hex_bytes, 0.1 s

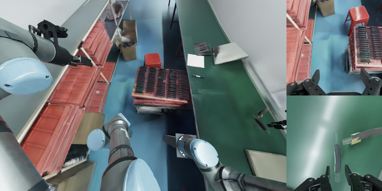R 868 646 41, 0 100 0, 96 0 30, 35. L -339 330 333, 3 88 47, 100 2 -9, 88. Camera 1009, -4 92 40, 100 5 0

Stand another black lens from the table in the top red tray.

81081082E800800800977800800800800800800000
